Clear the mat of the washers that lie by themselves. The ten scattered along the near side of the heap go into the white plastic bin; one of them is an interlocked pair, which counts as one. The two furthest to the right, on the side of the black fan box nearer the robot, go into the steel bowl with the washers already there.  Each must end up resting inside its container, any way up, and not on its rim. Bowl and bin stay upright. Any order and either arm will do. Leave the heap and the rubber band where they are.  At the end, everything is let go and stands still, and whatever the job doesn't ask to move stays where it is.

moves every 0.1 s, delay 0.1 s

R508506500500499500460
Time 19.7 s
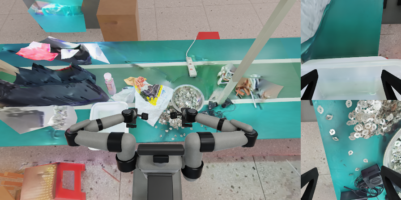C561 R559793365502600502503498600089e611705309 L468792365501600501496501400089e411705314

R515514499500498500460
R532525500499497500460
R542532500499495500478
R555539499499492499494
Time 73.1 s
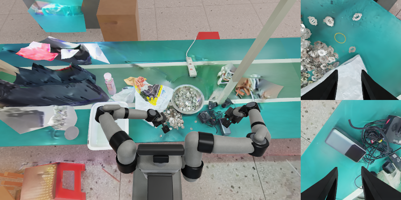C561 R633790364500600500431500572033e613695298 L519814366499600502416501446032e444716345

L541539486498497500500
L522535492
L510530493
L503520495
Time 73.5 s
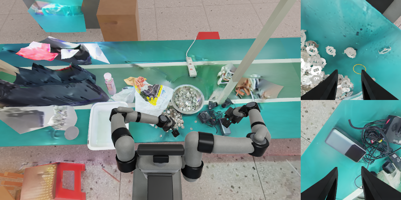C561 R633790364500600500431500572033e613695298 L530827363499600500418500443032e455729348

L501514497
L502506497
L502503496
L500502497
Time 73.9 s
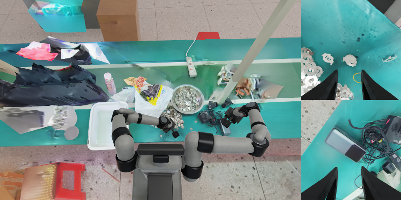C561 R633790364500600500431500572033e613695298 L530830363499600500418499442032e456732348

L500502497
L500502497
L500502497
L500501498
hold
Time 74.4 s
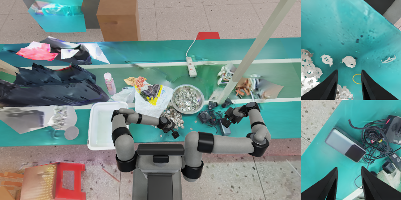C561 R633790364500600500431500572033e613695298 L530831362499600500418499443032e456733348

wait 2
L502508498500501499500
L503516498500503499500
L501517497
L501512498
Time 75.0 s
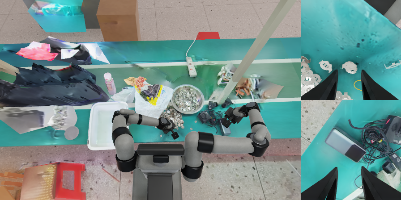C561 R633790364500600500431500572033e613695298 L530836362499600500416500445032e457735347

L502506500
L501503499
hold
hold
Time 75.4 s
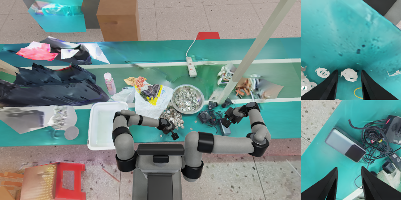C561 R633790364500600500431500572033e613695298 L530837362500600500416500445032e458736347

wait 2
L500500500500500500467
L500500500500500500467
L500500500500500500481
L500500500500500500481
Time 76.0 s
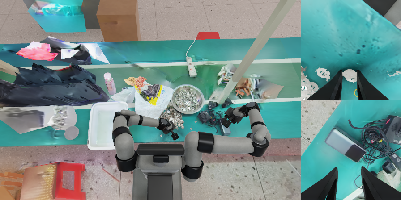C561 R633790364500600500431500572033e613695298 L530837362500600500416500445020e457736347

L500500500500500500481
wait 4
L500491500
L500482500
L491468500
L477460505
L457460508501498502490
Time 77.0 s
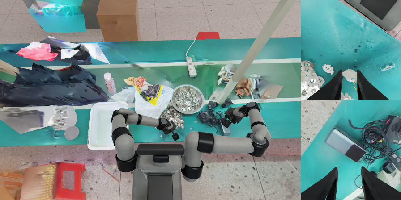C561 R633790364500600500431500572033e613695298 L529827359502600499415501448009e452729346

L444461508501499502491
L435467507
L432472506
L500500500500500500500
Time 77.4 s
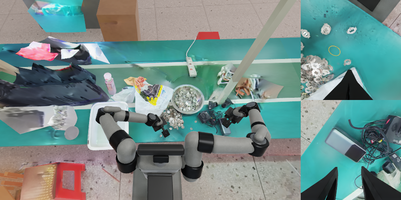C561 R633790364500600500431500572033e613695298 L506814361500600500415500448000e439715343

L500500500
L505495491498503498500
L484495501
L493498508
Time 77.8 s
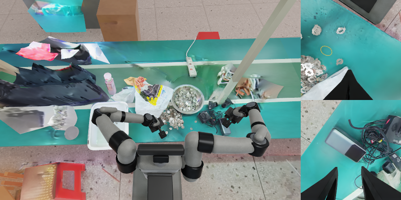C561 R633790364500600500431500572033e613695298 L506815360500600499414500449000e436713341

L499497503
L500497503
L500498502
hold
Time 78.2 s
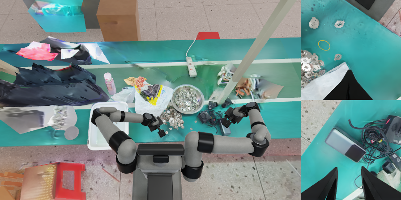C561 R633790364500600500431500572033e613695298 L506814361500600500414500448000e435712340

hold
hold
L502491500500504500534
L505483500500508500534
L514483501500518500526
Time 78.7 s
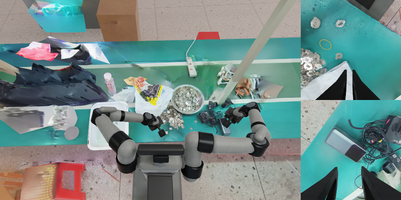C561 R633790364500600500431500572033e613695298 L508811361501600500412500453027e437710341

L521489502500526500507
L525501502501535501500
L526509502502540501500
L523515500501541501500
